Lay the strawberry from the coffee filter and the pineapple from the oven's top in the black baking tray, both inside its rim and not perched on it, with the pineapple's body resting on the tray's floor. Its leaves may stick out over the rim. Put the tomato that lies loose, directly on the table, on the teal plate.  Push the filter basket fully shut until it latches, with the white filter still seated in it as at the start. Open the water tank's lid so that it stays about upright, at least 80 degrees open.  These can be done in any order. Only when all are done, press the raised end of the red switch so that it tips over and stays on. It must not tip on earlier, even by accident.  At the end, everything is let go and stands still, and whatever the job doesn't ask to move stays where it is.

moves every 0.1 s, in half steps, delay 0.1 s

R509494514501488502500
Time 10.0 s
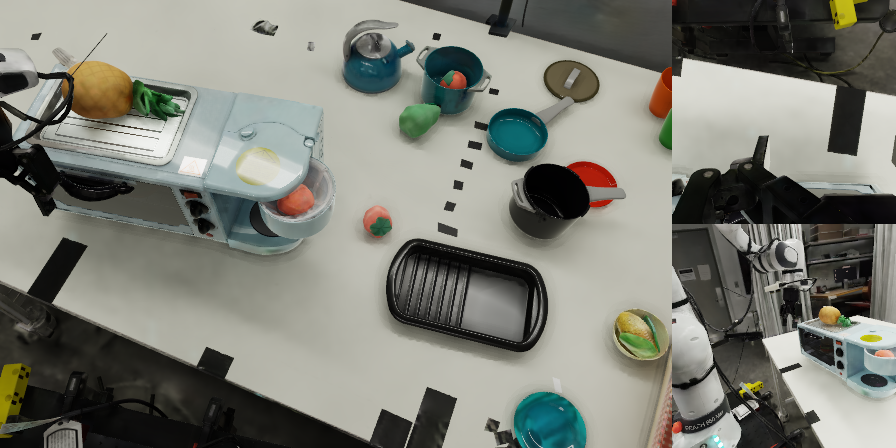C562 R396665342502596471402508520088e413552253

R516488526504474505500
R534474553506450508500
R549464577509434511500
R563456596510416512494
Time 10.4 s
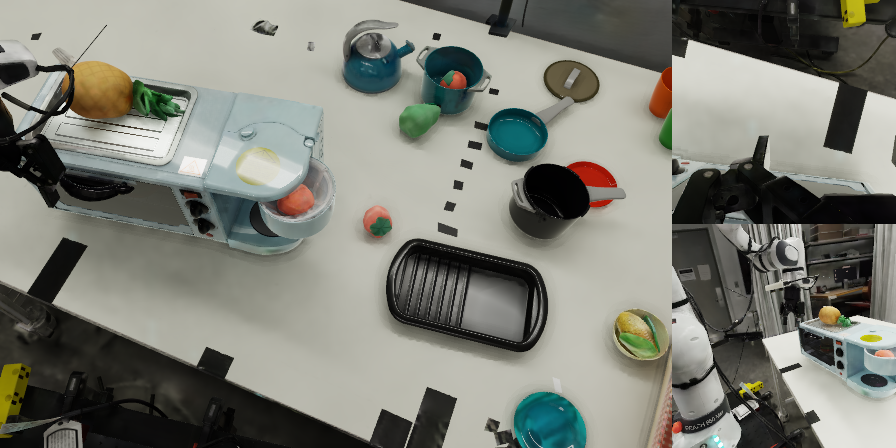C562 R398662346504596474400505502088e413552254

R569452609512406514494
R574452616511400517493
R574452618511398517500
R575452620511396517495
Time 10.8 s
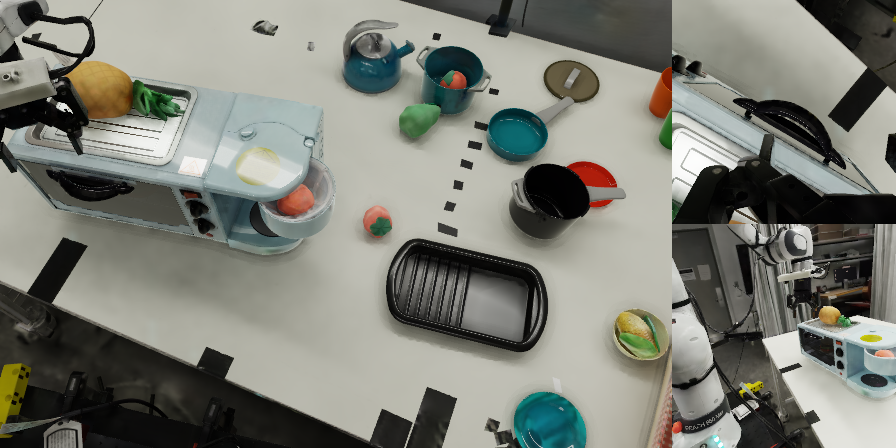C562 R408655361507598483411499455079e415552258

R573450621513394515500
R572450623513394515495
R572450623513394515500
R566454612512404514500
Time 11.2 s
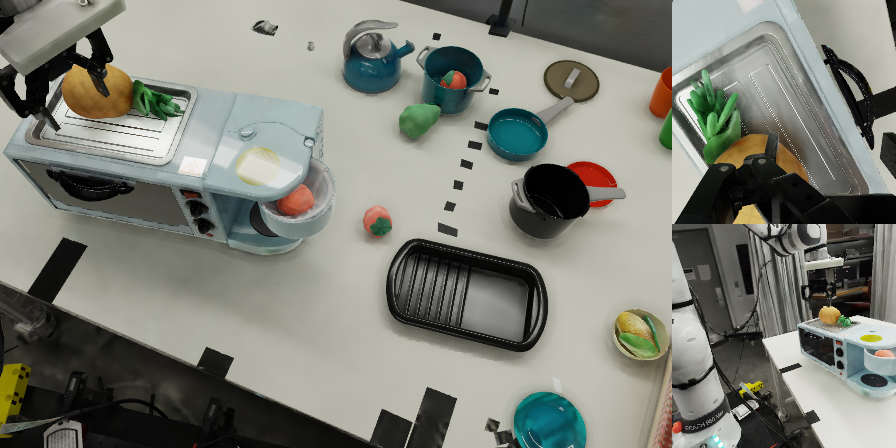C562 R418648376505600493446497416073e417554264

R559460604512412514500
R542470585510432512500
R528476568507448512500
R515484545505468509500
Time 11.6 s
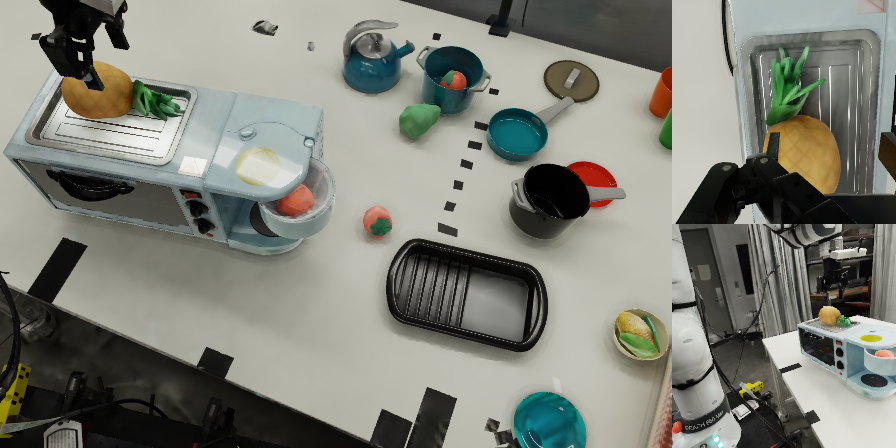C562 R426643388503600499481499402073e420556270

R505490530502482506500
R499494517501492504500
R498494510501496504500
R498494507
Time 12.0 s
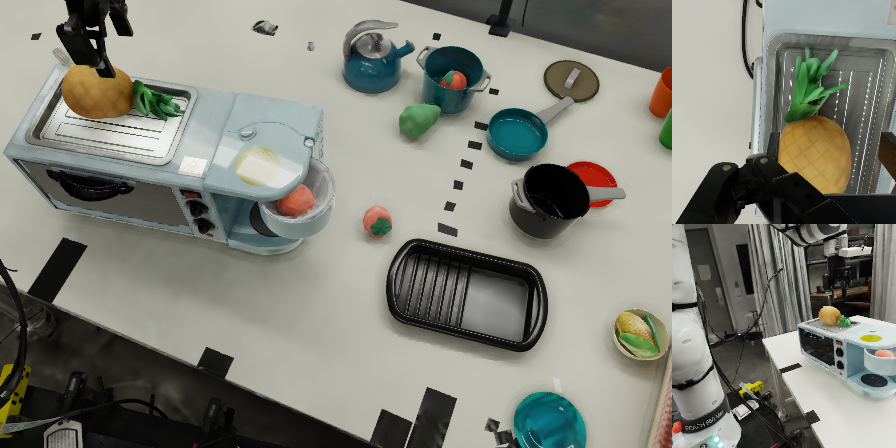C562 R427642391502600500487500401073e420557272

R498494507
R498494507
R500498503
hold
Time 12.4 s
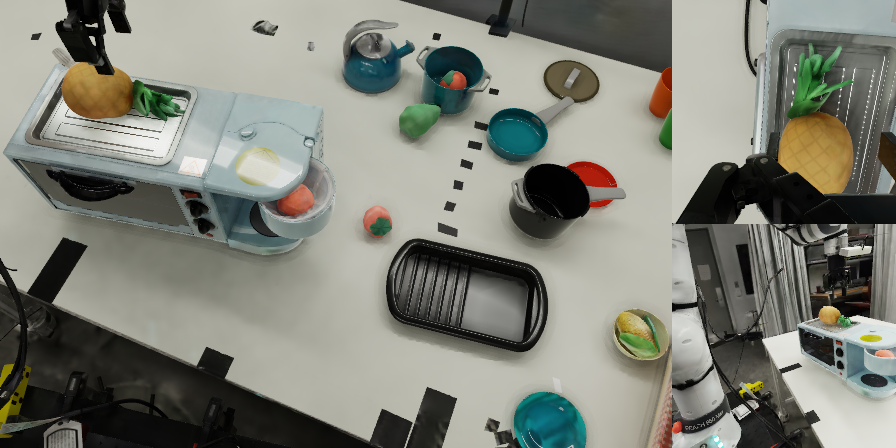C562 R427641392500600501488501401073e420557273

hold
hold
hold
hold
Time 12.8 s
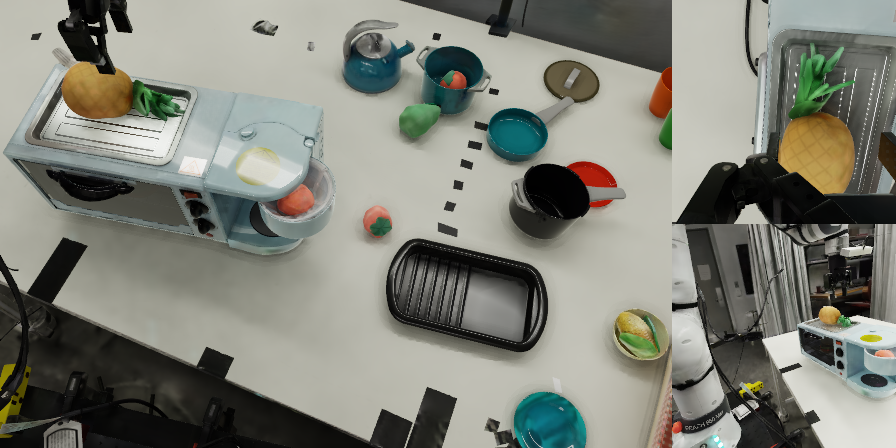C562 R427642392500600500488500401073e421557273

hold
R510508499500518500500
R518516500500536500500
R528538502500554500500
R532556504500562500500
R524580506502550499500
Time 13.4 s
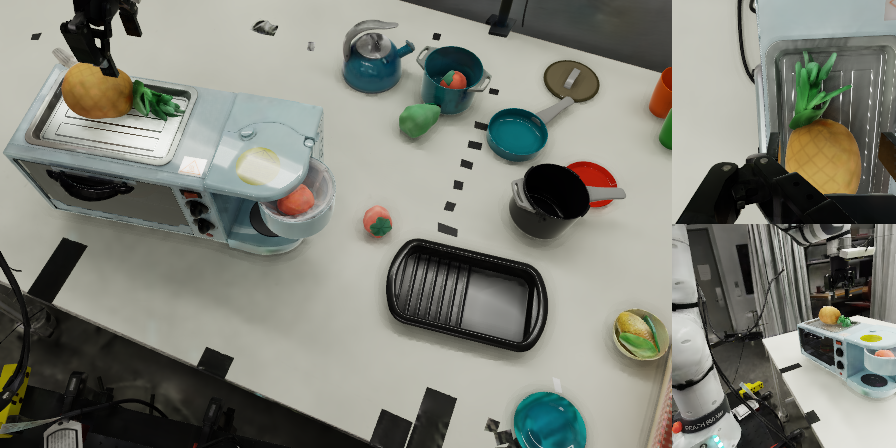C562 R430644391499600499469499405073e421558274

R514598507503534500500
R504598505504520499500
R501590502504512499500
R500572500506508498500
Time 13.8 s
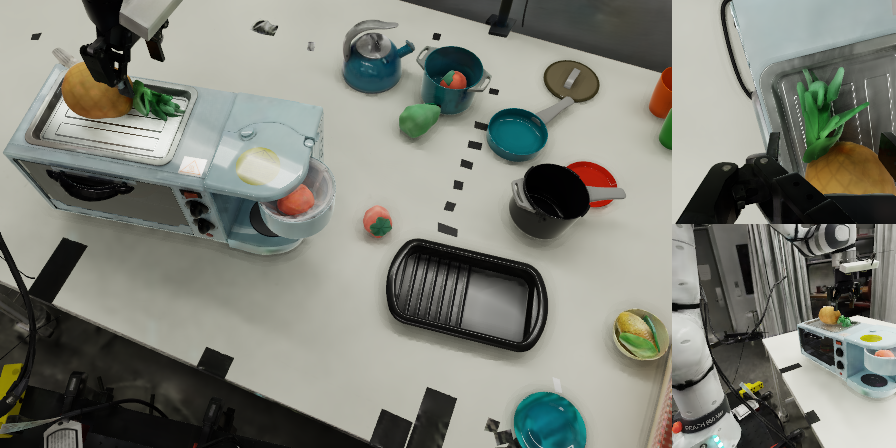C562 R432658392499600498458497409073e423559278

R500556500506506498500
R502546499506506498500
R502540499505506496500
R502530499505504496460
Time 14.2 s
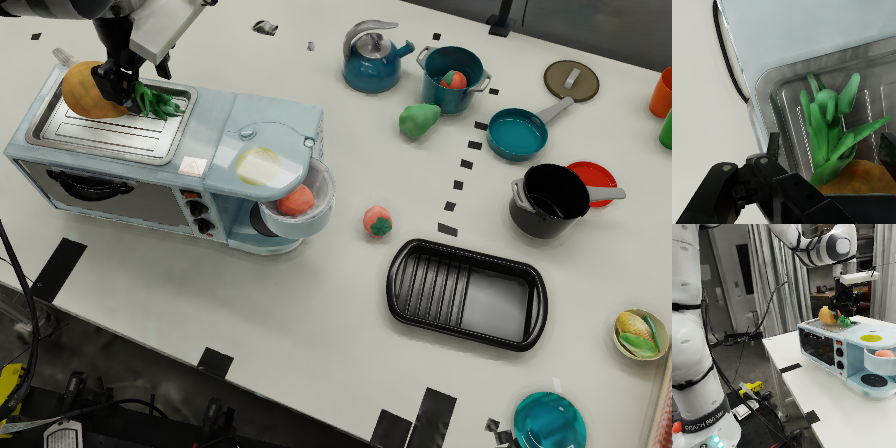C562 R432665392498600497457497410073e423561280

R502520499506504495460
R503512500507504496460
R502506499506504495460
R502506499506504495460
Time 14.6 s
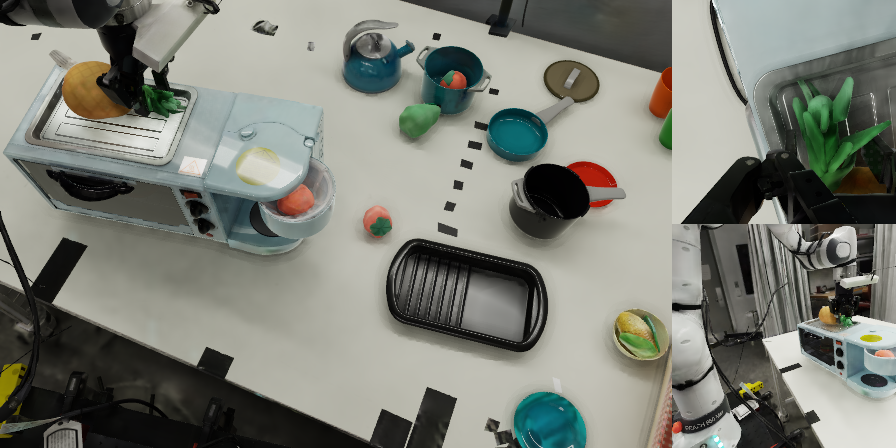C562 R432667392498600498457497410042e423561281

R503504497505504496460
R502504496505502496467
R502504490502502496471
R502504490502500496471
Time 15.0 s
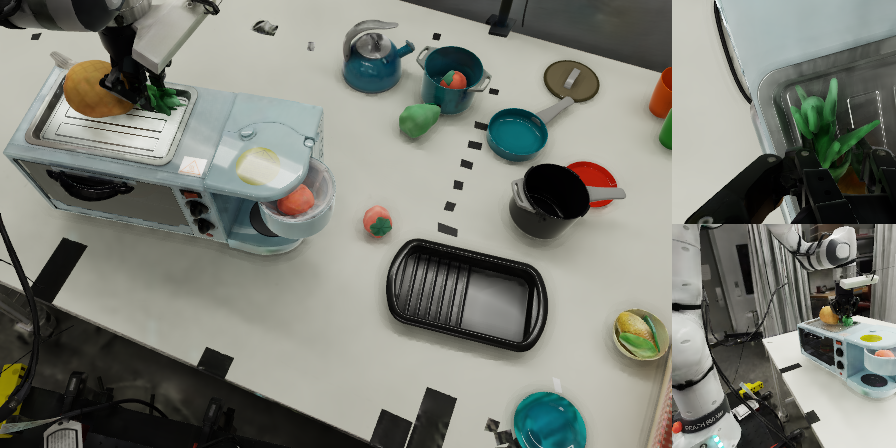C562 R432667393499600500455500411029e423561281

R501504492500500497471
R499504493
R500504494
R500504497
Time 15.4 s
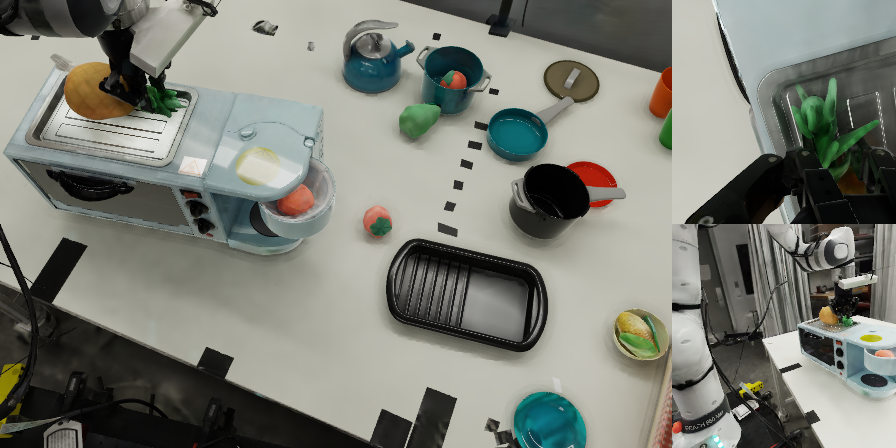C562 R432667392500600501455501411029e423560280

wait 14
R499476498
R499450498
R512424493
R527400488
